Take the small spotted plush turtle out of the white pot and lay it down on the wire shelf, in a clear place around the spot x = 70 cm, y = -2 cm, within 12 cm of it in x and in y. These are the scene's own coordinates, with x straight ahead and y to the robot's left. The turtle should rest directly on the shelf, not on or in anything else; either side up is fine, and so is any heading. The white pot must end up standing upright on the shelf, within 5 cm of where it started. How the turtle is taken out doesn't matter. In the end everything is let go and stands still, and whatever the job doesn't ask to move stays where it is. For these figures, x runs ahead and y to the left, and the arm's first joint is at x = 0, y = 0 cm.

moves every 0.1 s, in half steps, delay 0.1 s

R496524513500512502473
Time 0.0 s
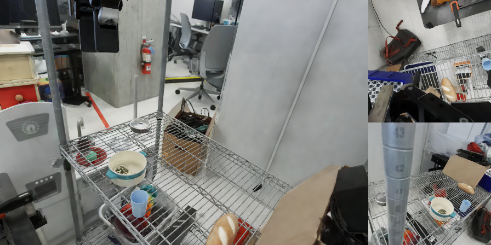C529 R476517316508597477451524584088e372448264

R490548528502522502473
R487570545503530504476
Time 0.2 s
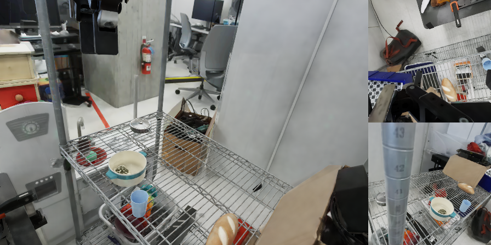C529 R475518317507597476452524584080e372448265

R487584557503530504486
R486586563503530504500
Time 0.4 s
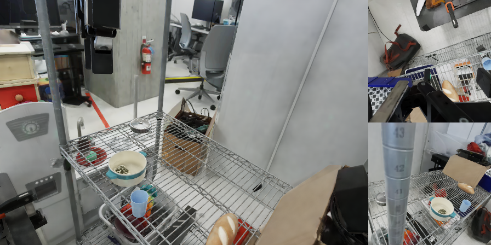C529 R475523319505597476458524588063e374448266

R492562548502522502500
R492558550504522501500
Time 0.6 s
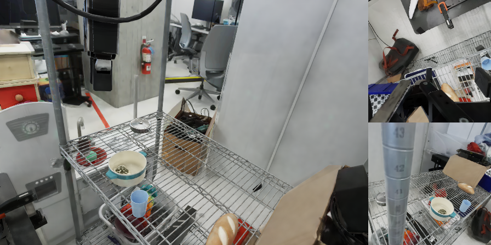C529 R474529323502597476463523590061e376448268

R491558554504524501500
R488566561504528501500
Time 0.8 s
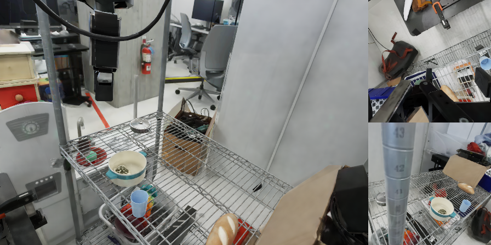C529 R473534326501597476467523592061e379448270

R490552548504522501500
R490558552503522504500
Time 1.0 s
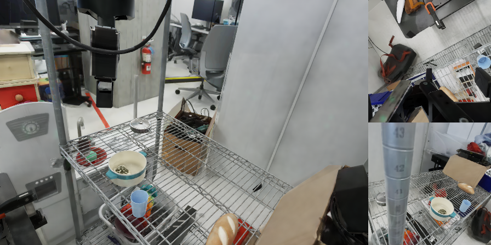C529 R472538330500597476472523593061e381448272

R491560556505524503500
R491566566505528503500
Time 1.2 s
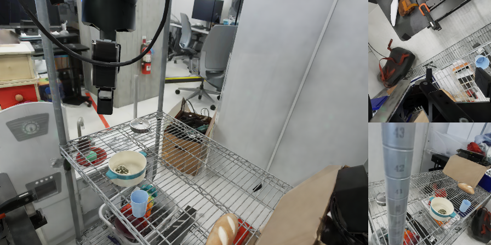C529 R472542333498597477476522595061e383448274

R493550554502522502500
R493552558503522504500
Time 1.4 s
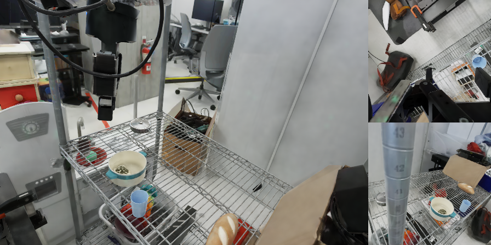C529 R471547337496597478482521596061e386449276

R494554564503524504500
R496560574505528503500
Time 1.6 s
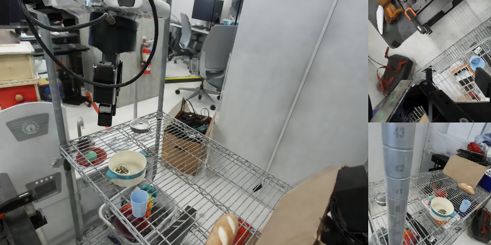C529 R470552340495597478486521597061e388450278

R500544561503522504500
R500548565503522504500
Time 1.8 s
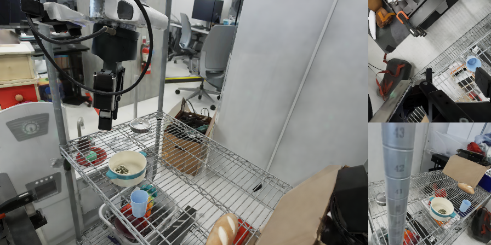C529 R469556344493597479491521597061e391450281

R501550569503524504500
R501558579505528503500
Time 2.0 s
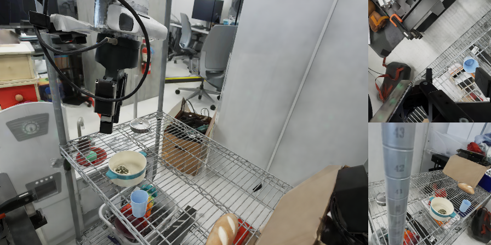C529 R469560347492597479495521598061e394451283

R500546563503522504500
R501550567503522504500
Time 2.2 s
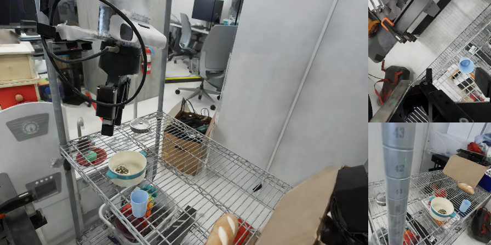C529 R468564352490598480501520598061e396453286

R501552569503524504500
R499558579505528503500
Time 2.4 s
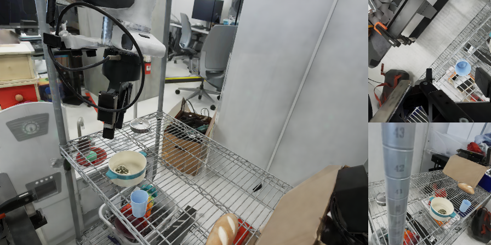C529 R468568355489598481505520598061e399454288

R500544565503522504500
R501550567503522504500
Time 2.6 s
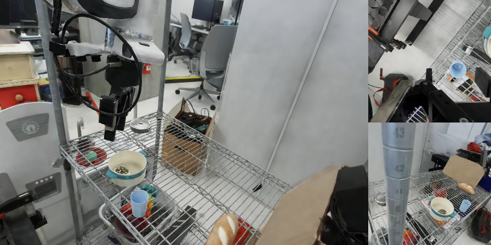C529 R468572359488598482510519598061e402456291

R501554571503524504500
R501562579503528504500
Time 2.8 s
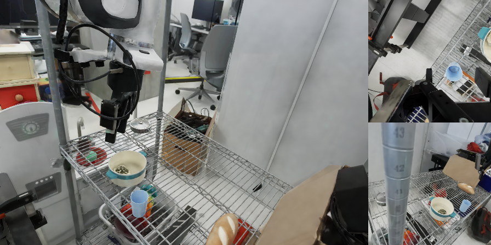C529 R467576363487598483514519597061e404458294

R500548565503522504500
R501552567503524506500
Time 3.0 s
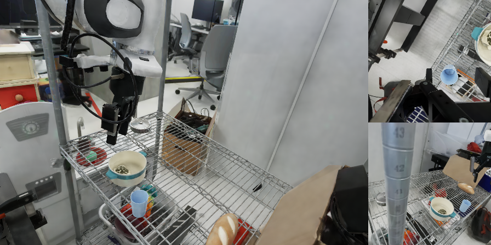C529 R467580367486598484520518596061e407460296

R501554569503526506500
R502562577503528504500
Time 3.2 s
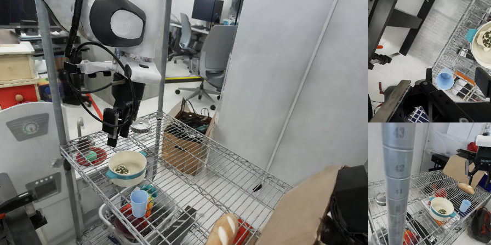C529 R466584371484598485524518595061e409462299

R502548562503522504500
R500554565503522504500
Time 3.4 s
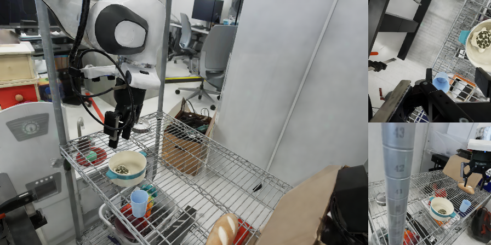C529 R466589375483598487529518594061e412465302

R501560569503524504500
R502568575503528504500
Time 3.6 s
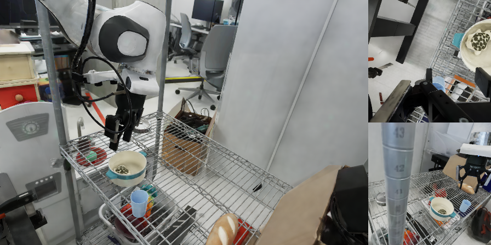C529 R466593378482598488533518593061e414468305

R502552561503522504500
R504558560503522504500
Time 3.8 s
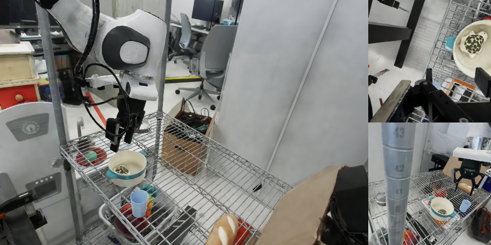C529 R465597382481598489538517591061e416471307

R503556558503524504500
R505556558503524504500
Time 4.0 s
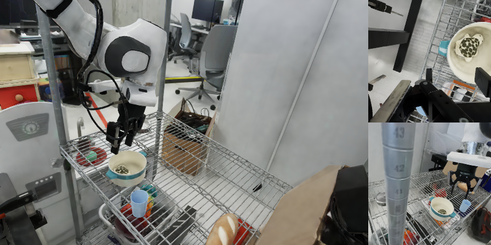C529 R465602385480597491542517589061e417474310

R505554554501522504500
R505540544500518502500
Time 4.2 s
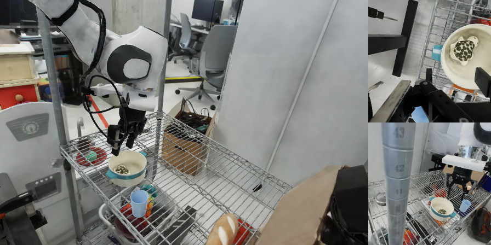C529 R465606388479597492546517587061e419477312

R506534537500516502500
R506526534502516502500
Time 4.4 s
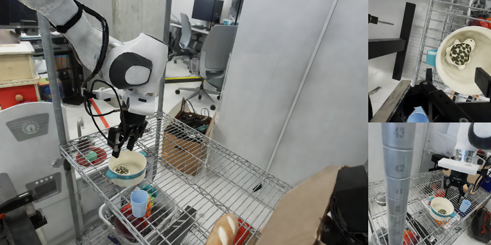C529 R465609390478597493549518585061e420480314

R507522529502516502500
R507520527502516502500
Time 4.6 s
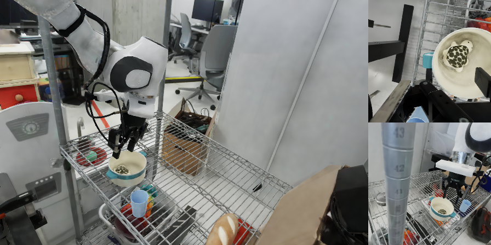C529 R464611392477597494551517584061e421481315

R506520525500516502500
R506518525500514502500
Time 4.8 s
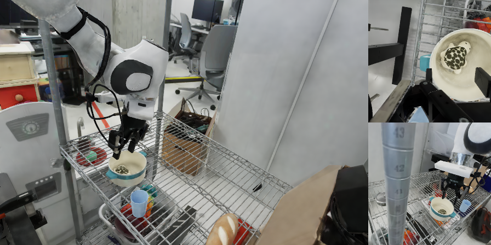C529 R465613393477597495553517583061e421482315

R506518525500514502500
R506518523500512502500
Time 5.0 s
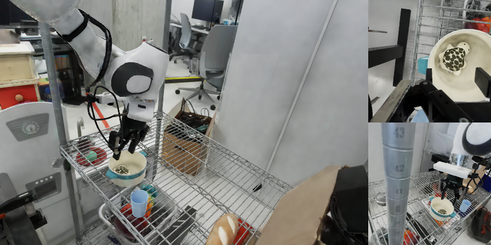C529 R464614394476597495555518581061e422483316

R505512519500510500500
R505508517500508500500
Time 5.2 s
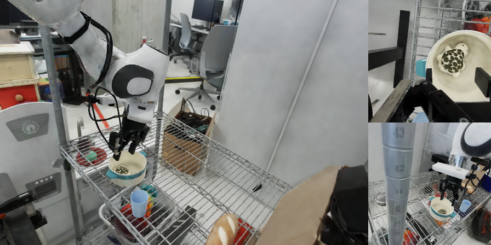C529 R464615394476597496557518580061e422484316

R505502515500506500500
R505500515502506500500
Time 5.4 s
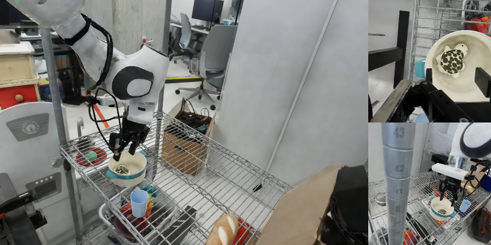C529 R464616395476597496557518580061e422485317

R506500513502506500500
R506500511
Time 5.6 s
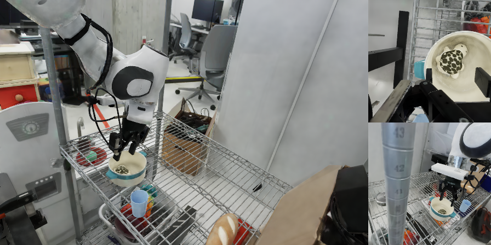C529 R464616395476597496558518580061e422485317

R504500510
R503500508
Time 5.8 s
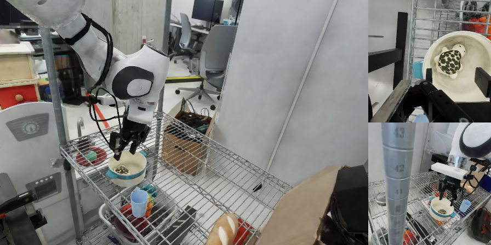C529 R465616396476597497559517579061e422485317

R501502506
hold
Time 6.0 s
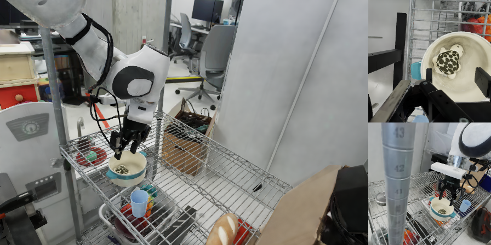C529 R465616396476597497559517579061e422485318

hold
hold
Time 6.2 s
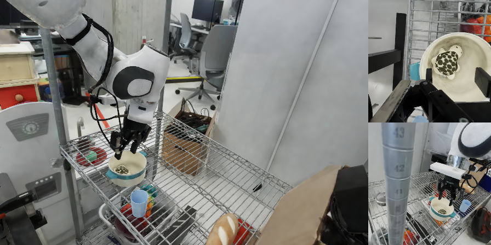C529 R465616397476597497560517579061e422486318

hold
hold
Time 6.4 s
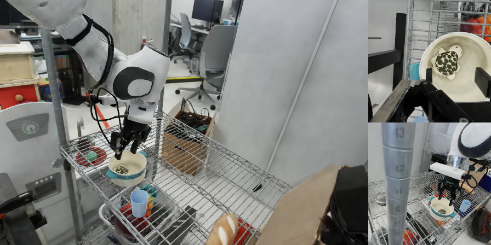C529 R465616397476597497560517578061e422486318

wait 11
R499516492
R500534488
R496558487
R492578487
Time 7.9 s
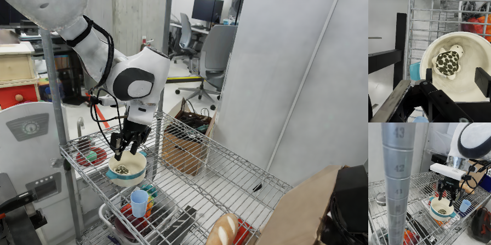C529 R465618396476597497560518578061e423487318

R489586492
R487584496
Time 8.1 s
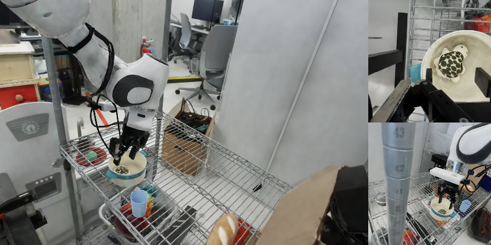C529 R464623395475597496560519578061e423489319

R488572498
R490558500
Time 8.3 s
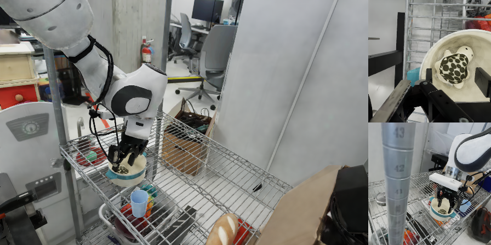C529 R463629394475597496560519578061e425492320

R492542501
R496532503
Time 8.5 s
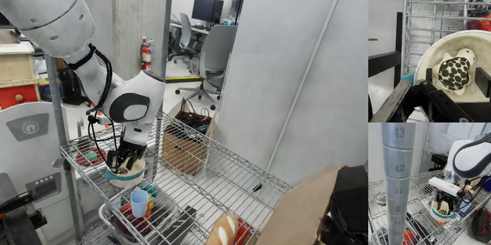C529 R462633394475597496560519578061e425494321

R498522502504498497493
R501514504504498497493
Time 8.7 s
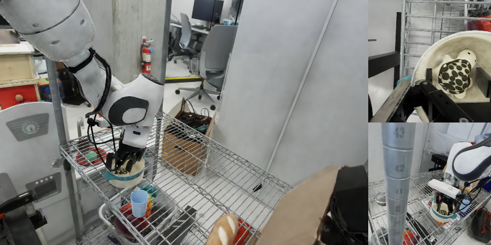C529 R462634394475597496560519578060e425495322

R500514502502498498495
R501512504
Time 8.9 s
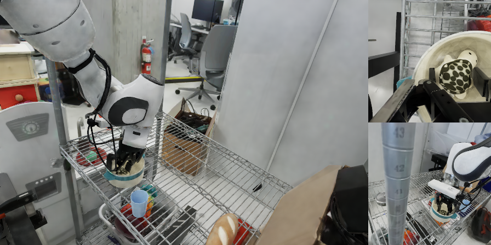C529 R462635394475597496560519578054e425495322

R501510504
R501510504
R503510504
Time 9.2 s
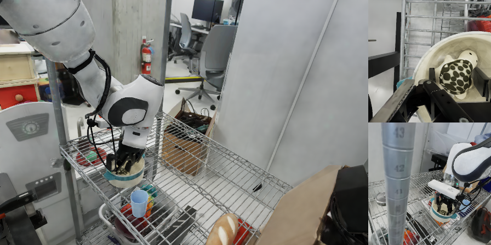C529 R461635394475597496560519578054e425495322

R502508502
R502506502
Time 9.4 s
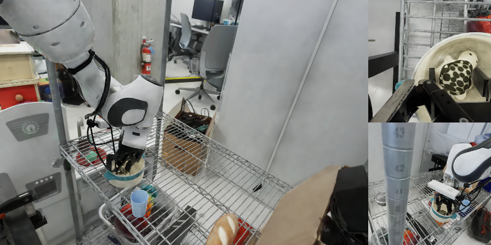C529 R461635394475597496560519578054e425495322

R502506500
R502506500
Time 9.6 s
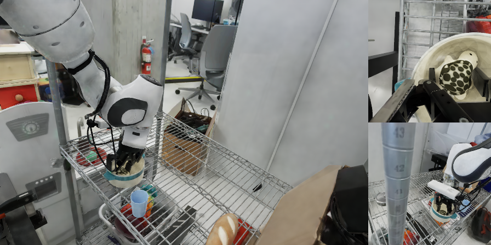C529 R462635395475597496560518578054e425495322

R502506498
R500506498
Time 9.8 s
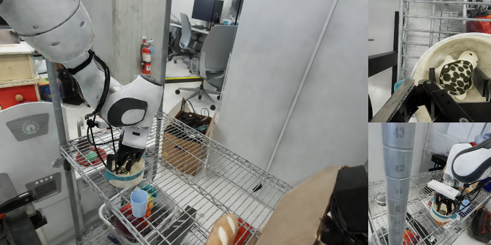C529 R462635395476597496560518578054e425495322

R500506498
R500506498
R500506498
R500506498
R500506498
R500506498
R500506498502500500460
R500506498502500500460
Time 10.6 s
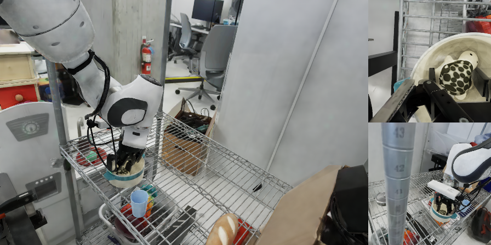C529 R462635395476597497560518578052e425495322

R497506496500500500460
R497506494500500502460
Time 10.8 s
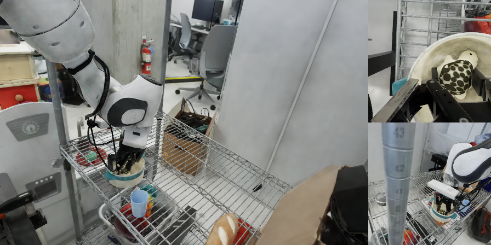C529 R462635395476597497560517578047e425495322

R495506493498500502460
R495506493498500502460
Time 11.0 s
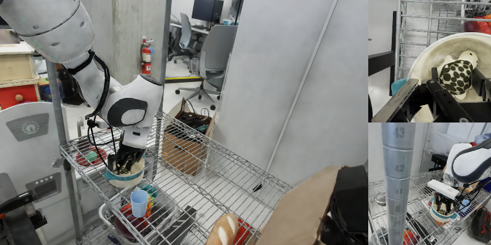C529 R462635395476597497560517578047e425495322

R495506493
R495506493
R495506493
R495506493
R496496488
R495486485
R499464482
R503442479
R513412482
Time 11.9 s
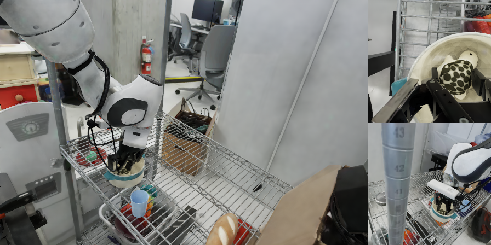C529 R463635395476597497560517578047e425495322

R520384485
R527374490
